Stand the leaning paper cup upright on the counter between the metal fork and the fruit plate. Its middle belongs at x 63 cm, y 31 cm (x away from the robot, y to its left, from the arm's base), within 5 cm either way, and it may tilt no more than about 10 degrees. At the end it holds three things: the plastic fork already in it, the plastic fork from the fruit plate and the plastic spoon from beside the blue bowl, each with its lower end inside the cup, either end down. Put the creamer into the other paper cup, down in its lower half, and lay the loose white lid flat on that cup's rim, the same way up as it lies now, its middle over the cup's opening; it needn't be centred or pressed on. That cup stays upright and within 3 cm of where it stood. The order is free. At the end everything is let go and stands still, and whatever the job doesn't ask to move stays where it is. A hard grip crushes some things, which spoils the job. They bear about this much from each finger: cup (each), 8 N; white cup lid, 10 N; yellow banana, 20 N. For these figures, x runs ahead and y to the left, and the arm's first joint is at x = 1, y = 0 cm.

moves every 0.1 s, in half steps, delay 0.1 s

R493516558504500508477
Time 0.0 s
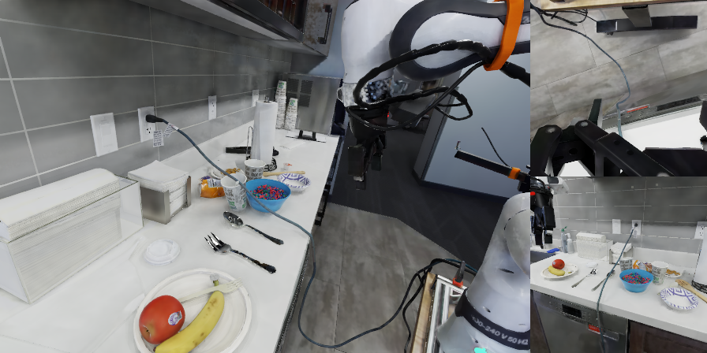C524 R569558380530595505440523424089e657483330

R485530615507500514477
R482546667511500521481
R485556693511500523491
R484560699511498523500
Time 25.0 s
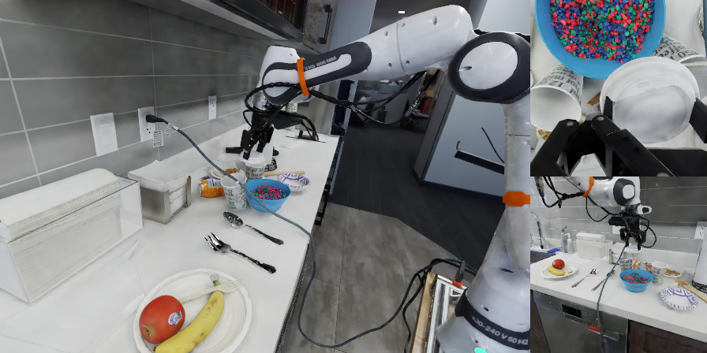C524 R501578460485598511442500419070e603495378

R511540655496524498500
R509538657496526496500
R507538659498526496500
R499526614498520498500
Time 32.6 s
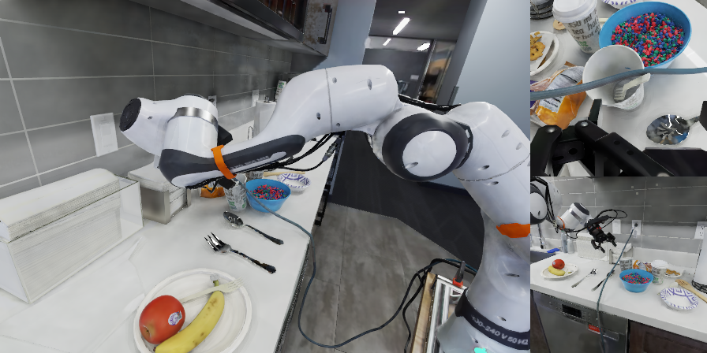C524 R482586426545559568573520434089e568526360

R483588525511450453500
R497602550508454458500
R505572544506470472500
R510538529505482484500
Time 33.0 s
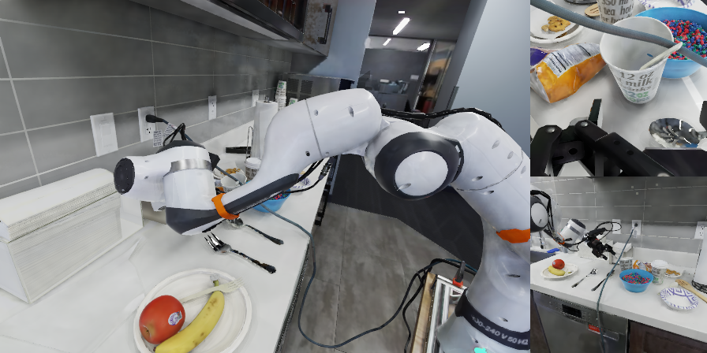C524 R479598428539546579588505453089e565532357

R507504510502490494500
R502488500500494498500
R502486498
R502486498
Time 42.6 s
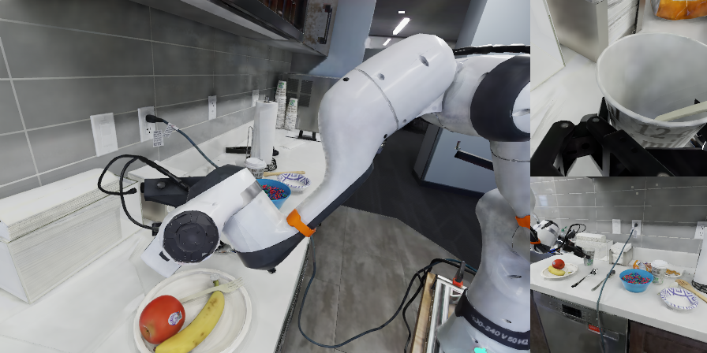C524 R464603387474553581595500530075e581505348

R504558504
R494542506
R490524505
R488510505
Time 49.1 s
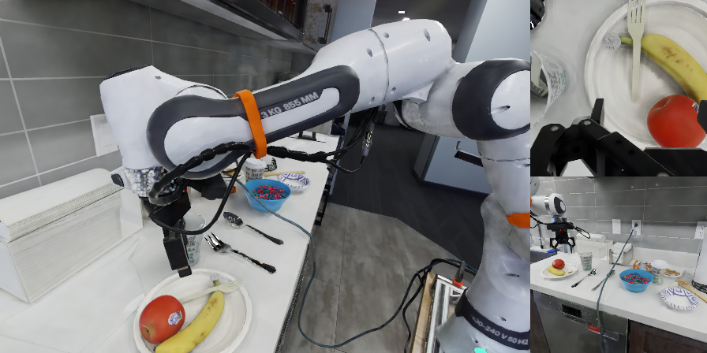C524 R475598349521598506533499406080e578508354

R527616520509492480460
R521606519511494487460
R513588517508494492470
R507570514508496496481
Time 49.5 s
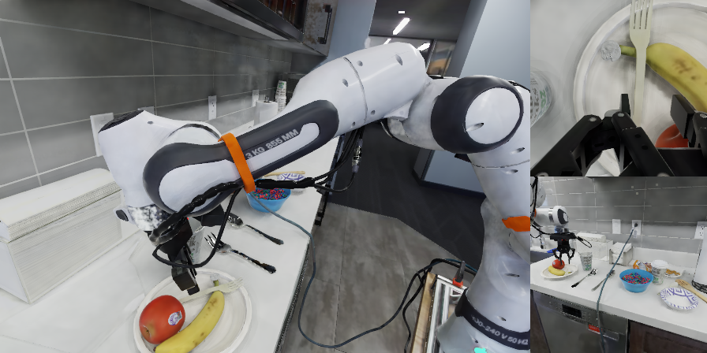C524 R478613349528596507535497406038e574514354

R505562512508496498491
R503540512508496500500
R503524512508498500500
R503510512508498500500
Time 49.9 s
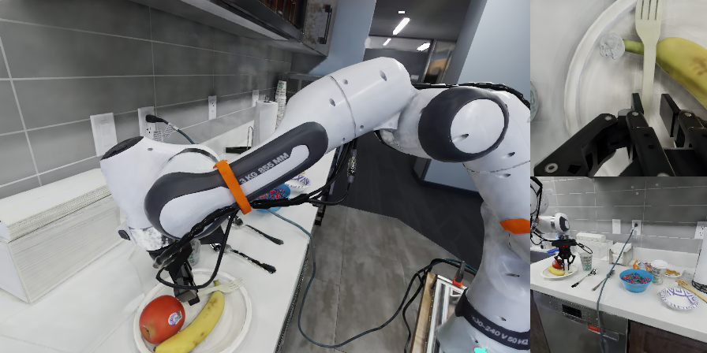C524 R478621350529595507535496406024e572517355

R503502512508498500500
R503502512508498500500
R505502512508498500500
R505500510508498500500
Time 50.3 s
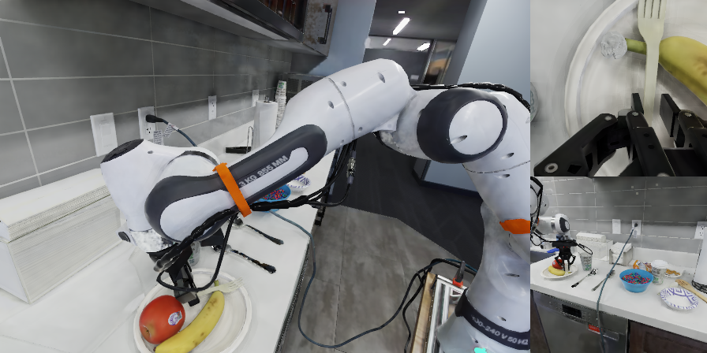C524 R478623350529595508536497407024e571518355

R506500506
R506498502
R504496500
R504496500
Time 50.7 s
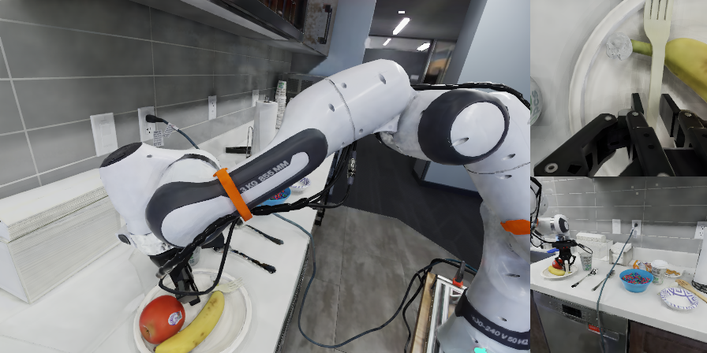C524 R478623351529595511537500407024e571518354

R504496500
R504496500
R502496500
hold
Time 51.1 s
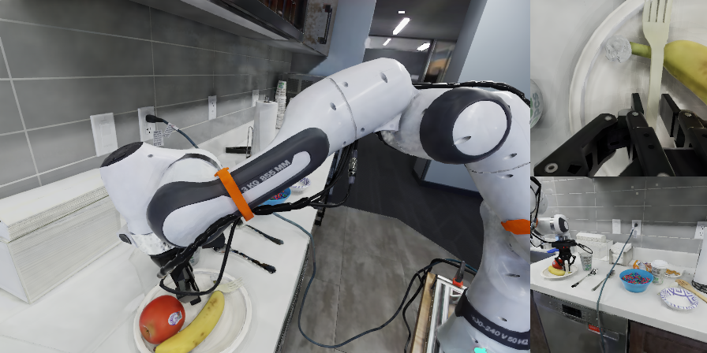C524 R479623351529595511536500407024e572517354

hold
hold
hold
R500502500498500500476
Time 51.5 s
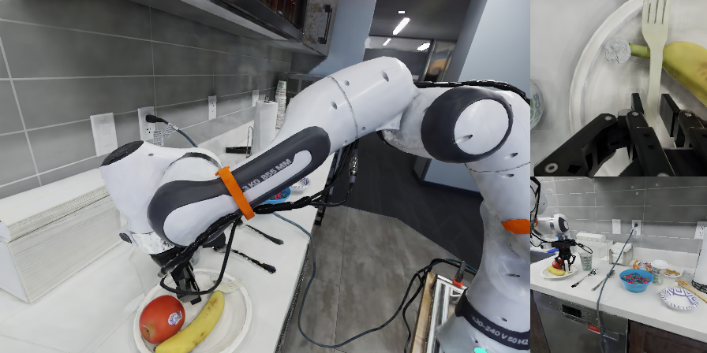C524 R479622351529595512536500407024e572517354

R500502500498500500476
R500502500498500500479
R500502500498500500490
R500502500498500500491
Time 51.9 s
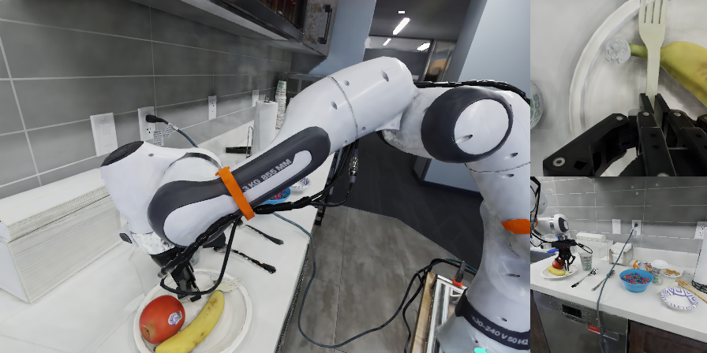C524 R479623351529595512536500407009e572517354

R500502500498500500491
R500460500498500500491
R500416500
R496364502485492515491
R496326502470482530491
R500302504455472545491
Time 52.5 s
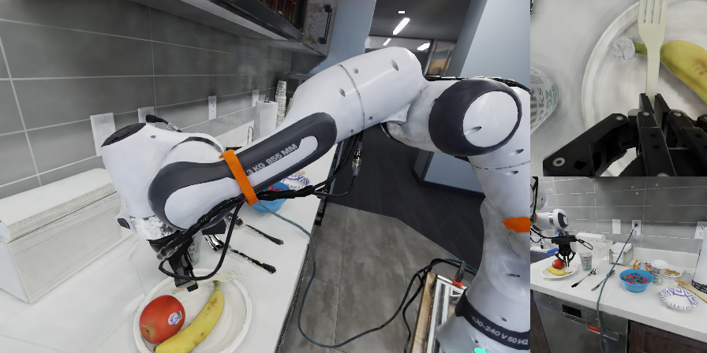C524 R476613352524597510537500407009e576512355

R505298510449466557491
R507316522446464563491
R502340530446462565491
R492388540446462567491
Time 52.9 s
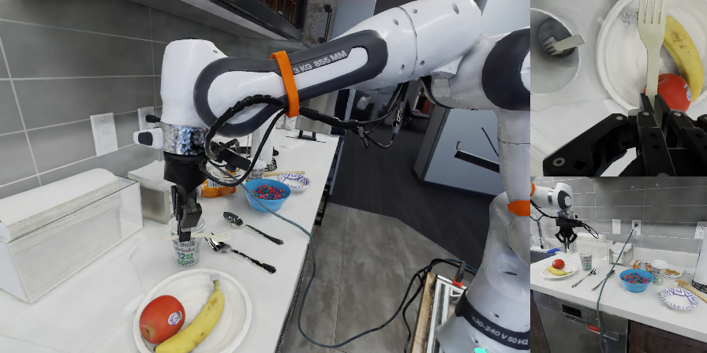C524 R472583354495599485552490415009e593496360

R477424543448460569491
R463456550448460571491
R449470555448460571491
R439470559446460573491
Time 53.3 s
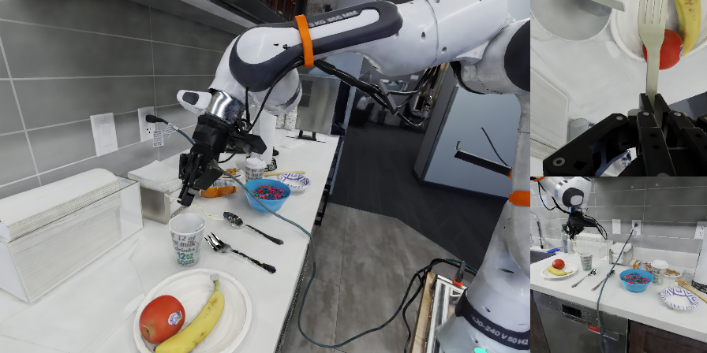C524 R470571363469584456570489429009e604490365

R424466562444460575491
R436470536457468556491
R447468515470478538491
R458466496483486523491
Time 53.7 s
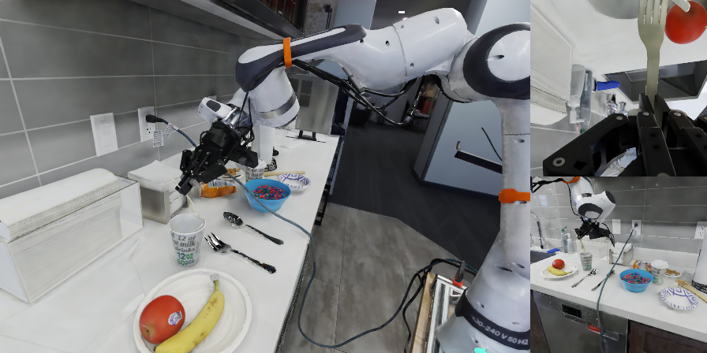C524 R464571373455561435581496441009e602494375

R467460480489488515491
R475458479491490512491
R481462483491490510491
R484474493494494508491
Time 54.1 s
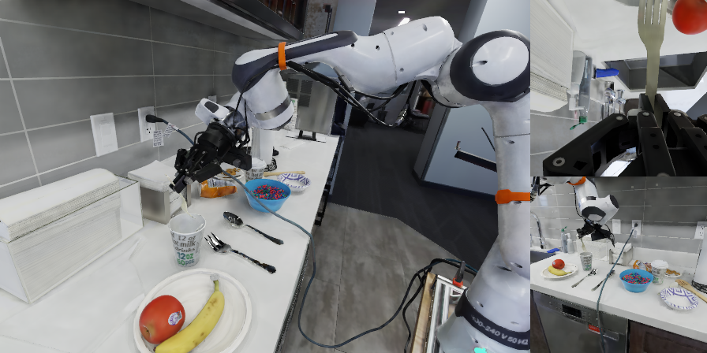C524 R461569372454556431583499444009e600497379

R488488499494496506491
R494498504
R498502502
hold
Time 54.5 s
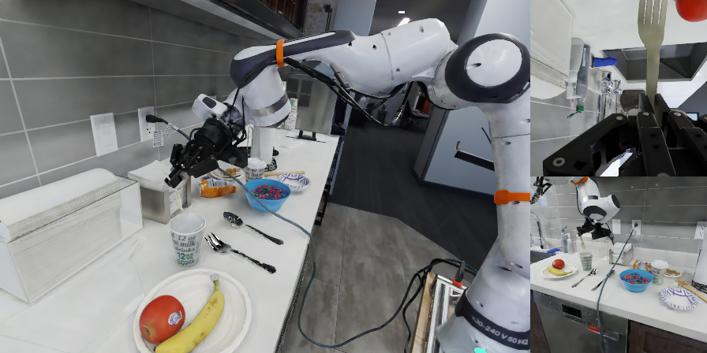C524 R460566371454553429584500446009e599498380

hold
R504498498
R504498498
R504498500
R504500500
R504500500
R504500500
R504500500
R504500500
R504500498
R504500498
R504500498
R504500498
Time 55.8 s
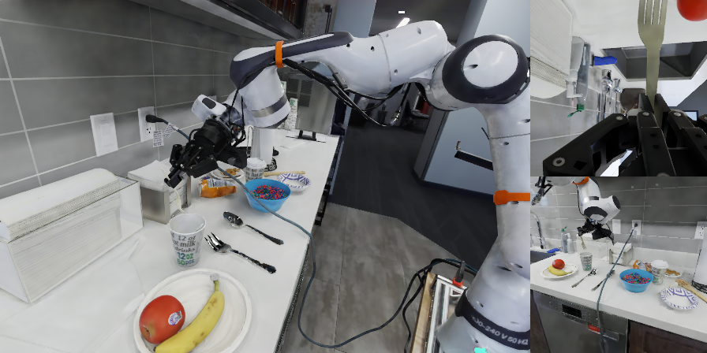C524 R459566372454552428584500446009e598499380

R504502498
R504502500
hold
hold
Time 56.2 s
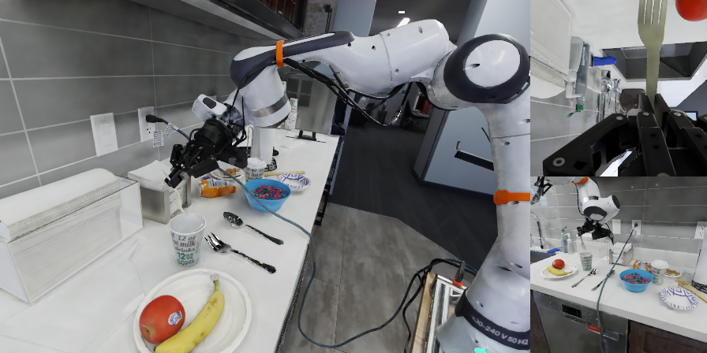C524 R460566371454553428584500446009e599498380

hold
R502530504
R504560508
R505586512
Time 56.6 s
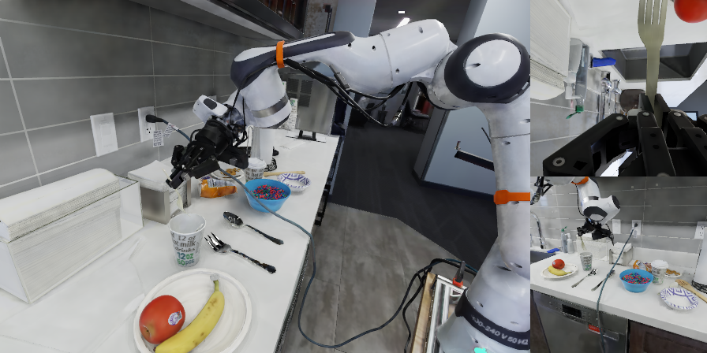C524 R461567371455553428584499446009e599498380

R501604516
R495610518
R491612518
R489610517502500506491
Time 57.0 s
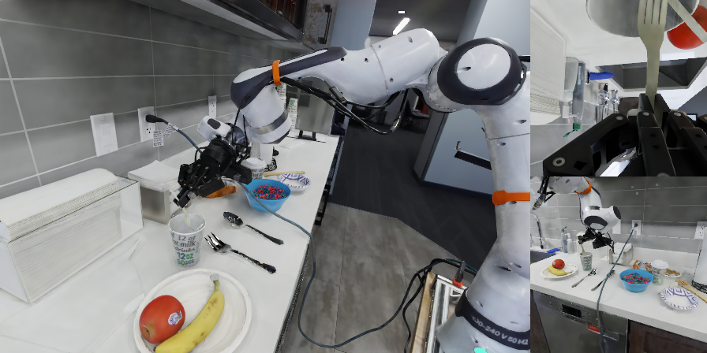C524 R464580373456554428584497446009e598500382

R489608517502500506491
R487578513502500506491
R483550509502500506491
R482524507502500506491
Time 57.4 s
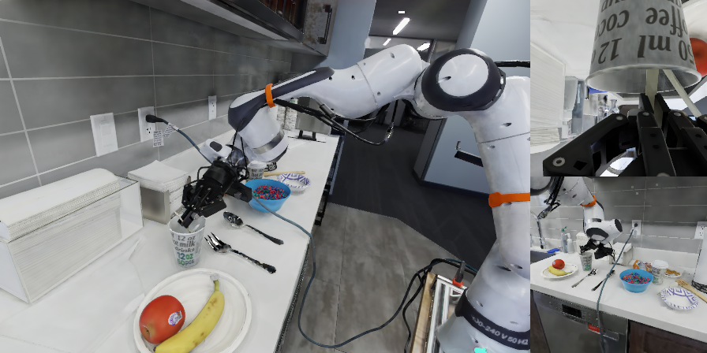C524 R465594374456554428584497446009e595505386

R480510507502502506491
R480506507502502506491
R480506507504502506491
R482508505
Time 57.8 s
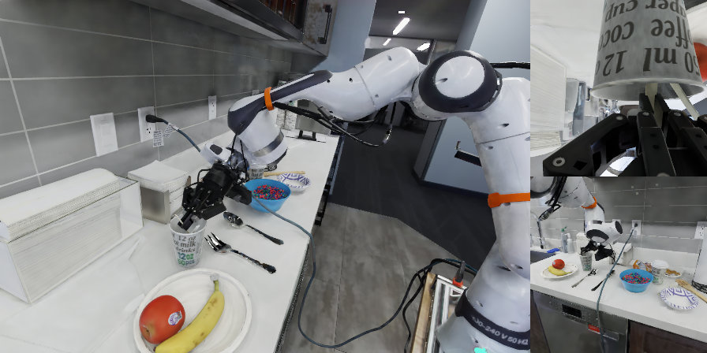C524 R465595375455553428584497446009e594505386

R484508501
R486506497
R490504497
R494502498
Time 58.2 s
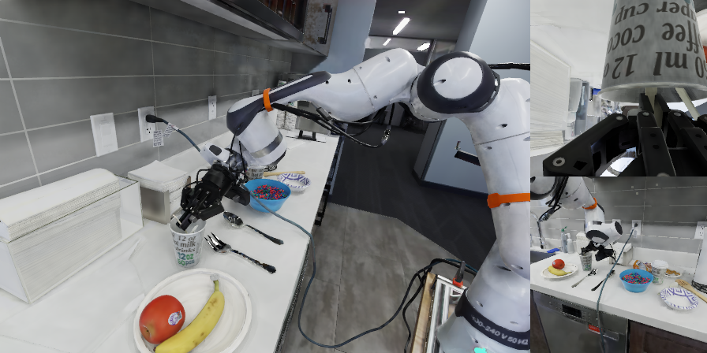C524 R463596375454553429584500445009e594506387

hold
hold
hold
hold
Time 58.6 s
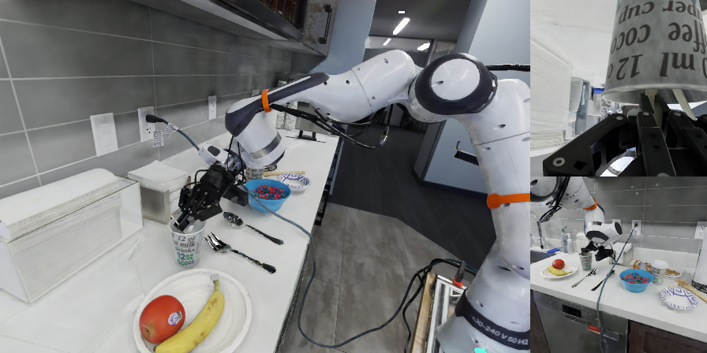C524 R462596375454553429584500446009e593507387

R502500500500500500514
R502500500500500500511
R502500500500500500511
hold
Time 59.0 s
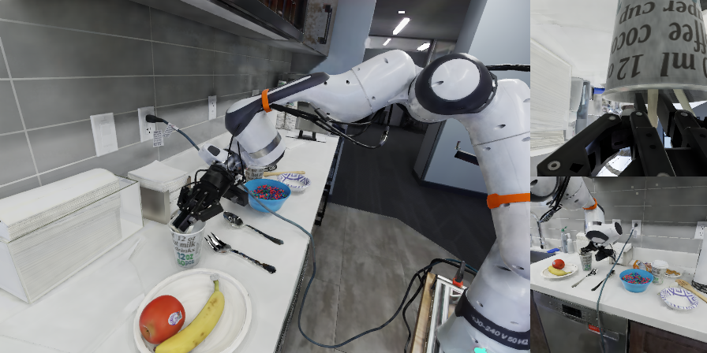C524 R462596375454553429584500445019e593507387

hold
hold
hold
R519468523500498500525
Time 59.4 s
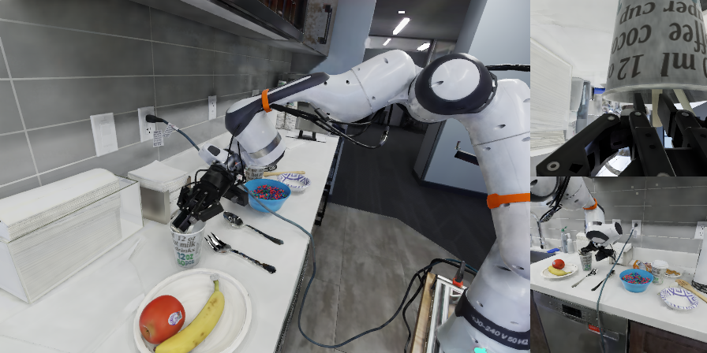C524 R462596375454553429584500445020e593506387

R533436548500498500525
R552388573500498500521
R567348588498498498511
R585368617503520482500
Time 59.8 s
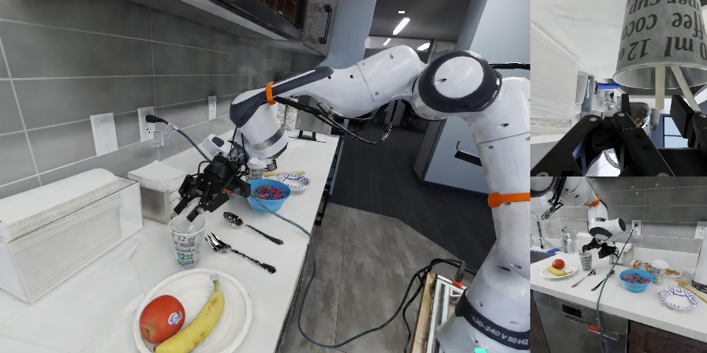C524 R464588382452552429584502445044e596504386

R596406640510542467500
R607456654515558453500
R617492657517564447500
R617512661519570445500
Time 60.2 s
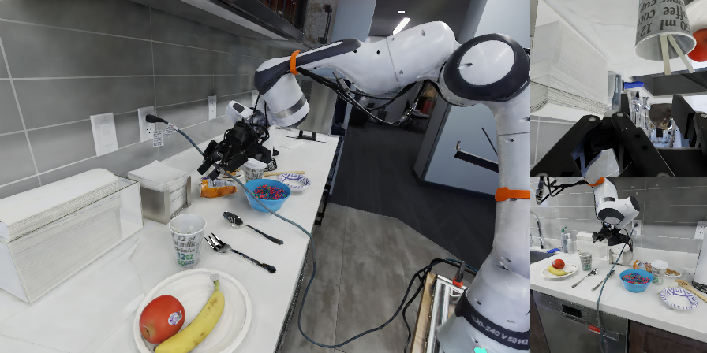C524 R473573405446560441571496430044e605496383

R615520663519574445500
R615520663517568449500
R615518663517562455500
R615522663514554463500
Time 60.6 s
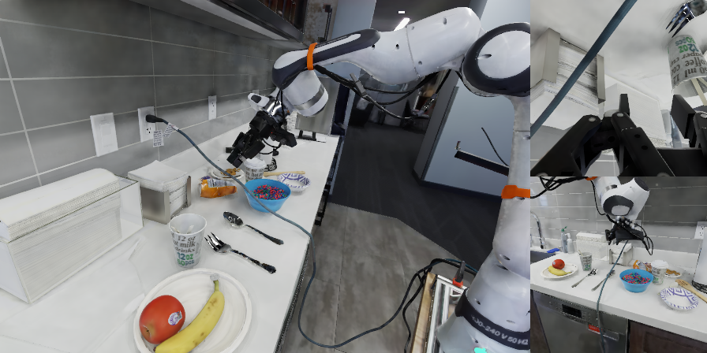C524 R488574431446577467541490410044e611491379

R613526663512548467500
R611530663510544469500
R607530666508542470500
R600530670508542472500
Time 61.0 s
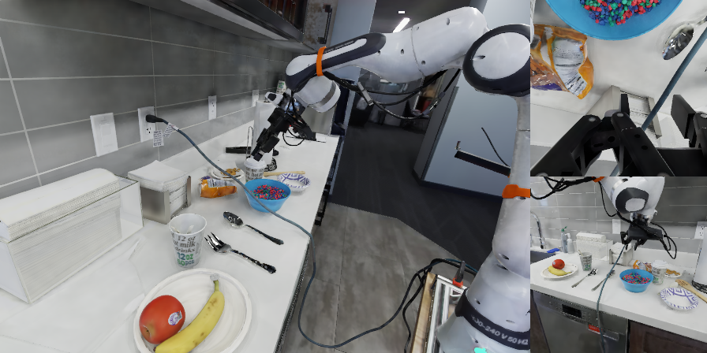C524 R502576453452586483520492402044e614490380

R596534674508540472500
R590542678508540472500
R586548679508540470500
R553580657505536474500
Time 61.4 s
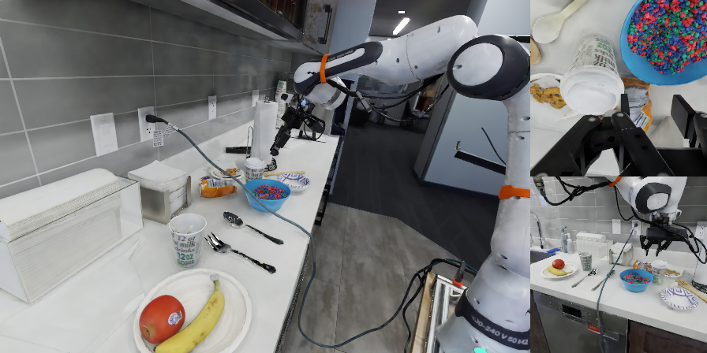C524 R518579478460592497500496400044e614493386

R522608638503532476500
R495632594499522484500
R480644565501514488500
R478636541500508492500
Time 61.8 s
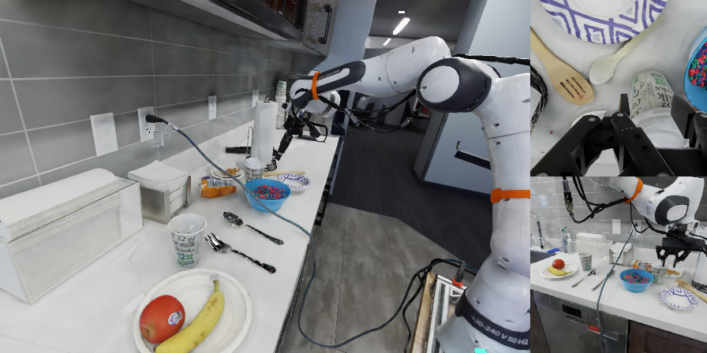C524 R525592499470595505484500401044e608503396

R480624527500506494500
R489582519500506494500
R495546516502506496500
R499518512502504496500
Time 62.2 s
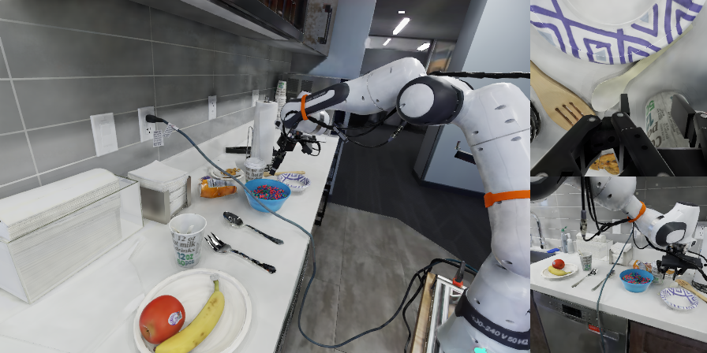C524 R522609501471596505483500402044e604512402

R501508510
R504506508
R506510504500504496500
R504512502
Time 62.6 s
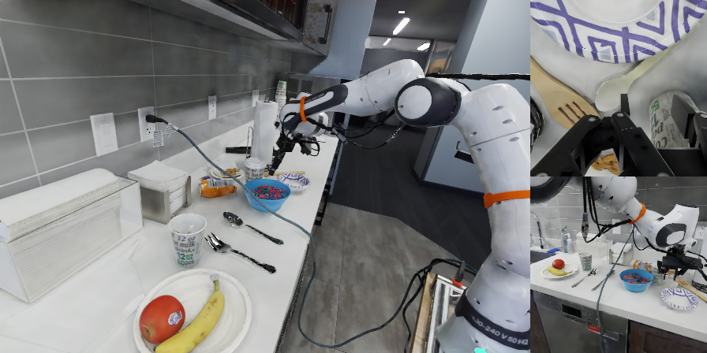C524 R522609502472596506482501402044e603512403

R502512502
R500508502
R500504502
hold
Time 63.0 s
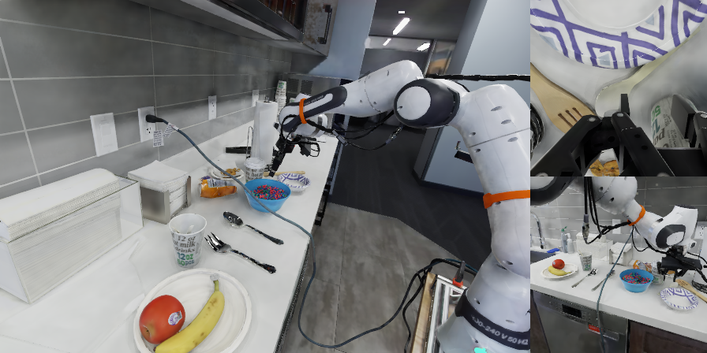C524 R522610502473596506481501402044e603513403

R500498504
hold
hold
hold
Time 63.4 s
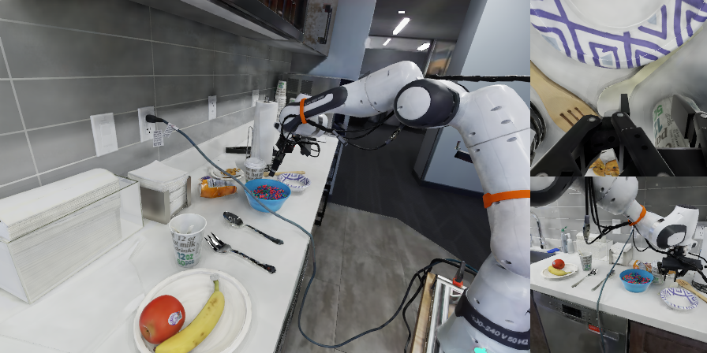C524 R522610503473596506480501402044e604514404

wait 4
R498520502500502500500
R494542504500504502500
R488560503
R486568501500506502500
R494554496496528494500
